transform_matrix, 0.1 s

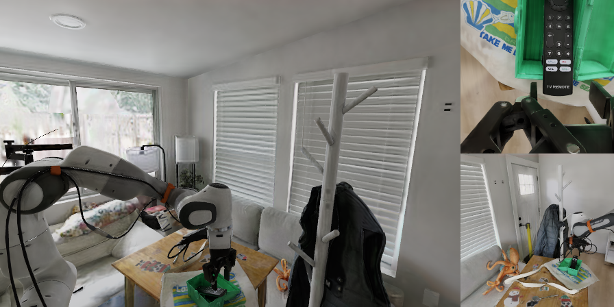R 440 -218 110, 1 -3 -100, 100 5 1, 59. Camera -54 -728 668, 71 69 -15, 70 -71 3
matrix: -0.046 0.999 0.014 0.440 0.998 0.047 -0.031 -0.218 -0.031 0.012 -0.999 0.110; gripper: 0.059

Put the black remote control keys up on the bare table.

matrix: -0.006 1.000 -0.005 0.440 1.000 0.006 0.000 -0.222 0.000 -0.005 -1.000 0.108
